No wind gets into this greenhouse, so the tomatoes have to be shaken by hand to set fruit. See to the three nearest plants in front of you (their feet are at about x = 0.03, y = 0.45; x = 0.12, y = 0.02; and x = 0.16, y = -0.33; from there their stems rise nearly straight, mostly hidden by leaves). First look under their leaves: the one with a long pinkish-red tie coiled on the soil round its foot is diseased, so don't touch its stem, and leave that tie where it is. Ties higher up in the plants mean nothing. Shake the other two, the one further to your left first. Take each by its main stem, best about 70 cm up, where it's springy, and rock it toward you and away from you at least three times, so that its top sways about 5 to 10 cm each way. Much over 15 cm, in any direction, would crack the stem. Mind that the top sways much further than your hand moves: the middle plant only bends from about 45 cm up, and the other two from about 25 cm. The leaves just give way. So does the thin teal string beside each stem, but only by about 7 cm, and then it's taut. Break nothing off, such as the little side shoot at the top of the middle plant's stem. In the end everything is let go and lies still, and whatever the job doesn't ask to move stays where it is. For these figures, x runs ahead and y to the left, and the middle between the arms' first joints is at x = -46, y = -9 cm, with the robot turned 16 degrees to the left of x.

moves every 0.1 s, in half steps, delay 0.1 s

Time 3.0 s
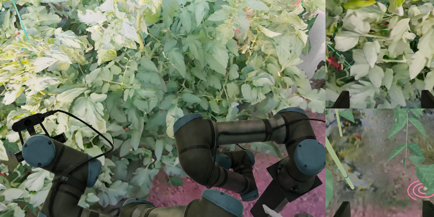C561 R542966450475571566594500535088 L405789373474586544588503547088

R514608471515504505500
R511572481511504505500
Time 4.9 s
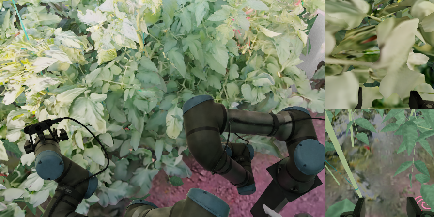C561 R533935456469571563589500545055 L396824401471566570593502538060

R463368514510484507500 L493614548523508507500
R459368512515484509500 L494616541522508506500
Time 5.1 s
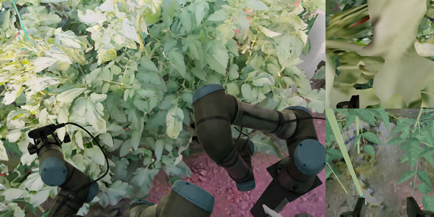C561 R530923457464569563587500549055 L395834405471559575594501535060

R455370512517484510500 L495618540522508506500
R448372511521482512500 L499620535522508506500
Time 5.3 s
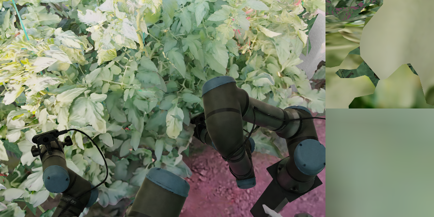C561 R526911458459564565584500554055 L395844409471553580594501533060

R442372510522482515500 L502620534523508507500
R434378518526482519500 L501620531523506507500
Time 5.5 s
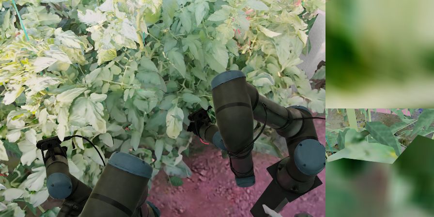C561 R521900459452557567581499559055 L395855412472547584595501531060

R423384519528482524500 L502620529523506507500
R421412527528484524500 L502608525521504503500
